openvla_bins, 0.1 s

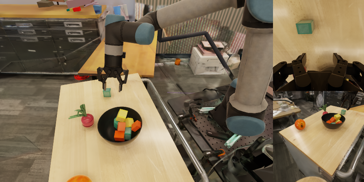R -110 -13 714, -9 92 39, 100 9 2, 59. Camera 547, 0 -76 -65

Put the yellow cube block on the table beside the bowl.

137 136 113 133 128 135 176
